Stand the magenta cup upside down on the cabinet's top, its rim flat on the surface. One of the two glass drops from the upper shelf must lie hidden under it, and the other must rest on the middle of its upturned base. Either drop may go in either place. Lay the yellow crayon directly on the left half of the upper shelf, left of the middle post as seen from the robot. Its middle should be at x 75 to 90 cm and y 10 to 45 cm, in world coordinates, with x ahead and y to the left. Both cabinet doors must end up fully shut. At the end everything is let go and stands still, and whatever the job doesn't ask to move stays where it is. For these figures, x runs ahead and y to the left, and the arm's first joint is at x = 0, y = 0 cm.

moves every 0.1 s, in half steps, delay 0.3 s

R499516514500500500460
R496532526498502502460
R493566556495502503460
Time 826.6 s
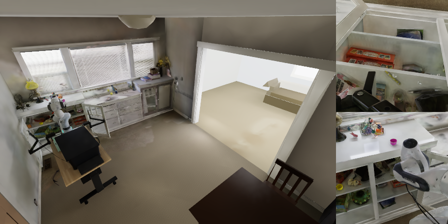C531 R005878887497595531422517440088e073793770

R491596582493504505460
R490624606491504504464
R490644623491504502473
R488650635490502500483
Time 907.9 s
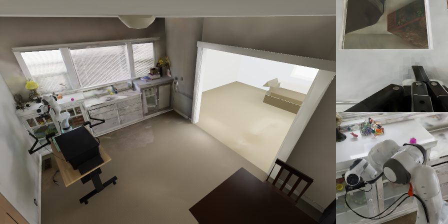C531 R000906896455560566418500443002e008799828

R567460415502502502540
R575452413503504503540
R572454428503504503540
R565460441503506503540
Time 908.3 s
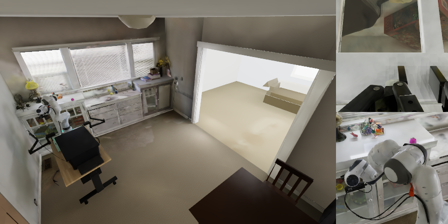C531 R000905890454561565419500442039e010797826

R552472461503508503531
R541482474502508502522
R533488483502508502513
R528490486502508502500
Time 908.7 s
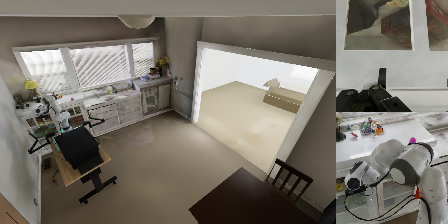C531 R000901882453560565419500441076e016792821

R524490487502508502500
R524490487502508502500
R519490488502506502500
R514490491
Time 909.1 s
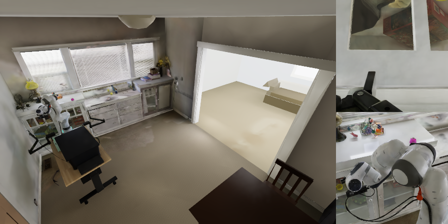C531 R000901882454560565419501442088e018791820

R507494495
R502498498
hold
R496504501
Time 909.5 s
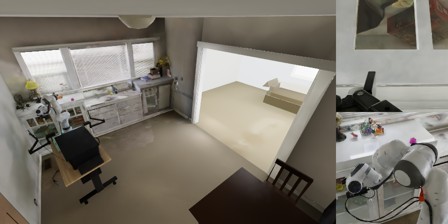C531 R000899880455559567417500444088e020790818

R496504501
R496504501
R496504501
R496504501
R496504501
R496504501
R496504501
R496504501
R495502503
R495502503
R495500503
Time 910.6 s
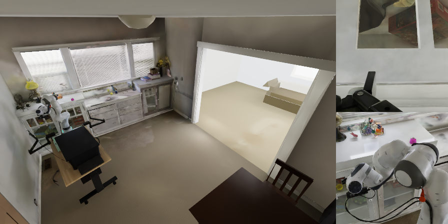C531 R000899880455559567417500444088e021789818

R495498503
R496498501
hold
hold
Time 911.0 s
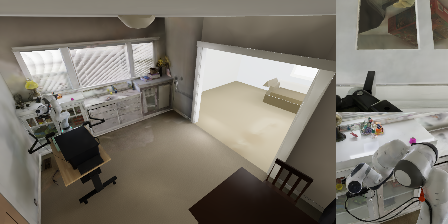C531 R000899880455559567417500444088e020790818

hold
hold
hold
hold
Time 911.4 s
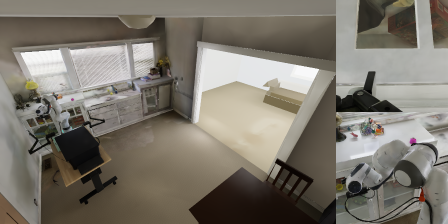C531 R000899880455559567417500444088e020790818

hold
hold
hold
hold
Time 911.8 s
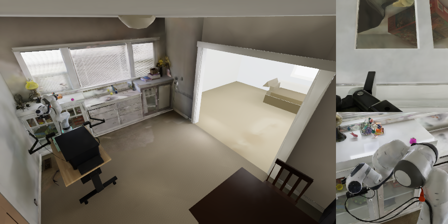C531 R000899880455559567417500444088e020790818

hold
hold
hold
hold
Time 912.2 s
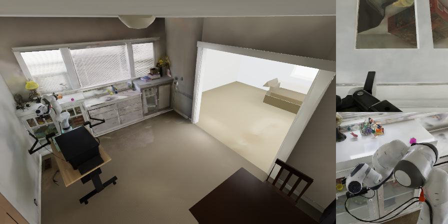C531 R000899880455559567417500444088e020790818

done
